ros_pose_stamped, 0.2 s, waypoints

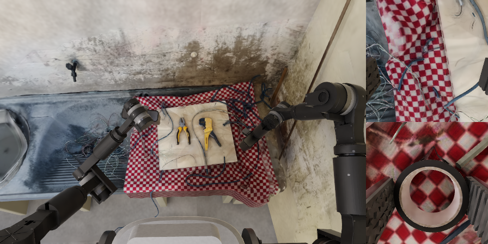R 496 -313 115, 11 9 -99, 65 -76 0, 51. L 565 152 220, 26 -4 -97, -14 -99 0, 80. Camera 28 -23 1285, 45 1 -89, -2 -100 -2
right_pose: {position: {x: 0.4956, y: -0.3133, z: 0.1150}, orientation: {x: -0.936, y: -0.345, z: -0.066, w: 0.025}}
right_gripper: {position: 0.0507}
left_pose: {position: {x: 0.5653, y: 0.1518, z: 0.2199}, orientation: {x: 0.989, y: -0.070, z: 0.131, w: 0.009}}
left_gripper: {position: 0.0799}

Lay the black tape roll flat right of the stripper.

right_pose: {position: {x: 0.4955, y: -0.3132, z: 0.1354}, orientation: {x: -0.937, y: -0.343, z: -0.066, w: 0.027}}
right_gripper: {position: 0.0102}
left_pose: {position: {x: 0.5653, y: 0.1517, z: 0.2195}, orientation: {x: 0.989, y: -0.071, z: 0.131, w: 0.008}}
left_gripper: {position: 0.0800}
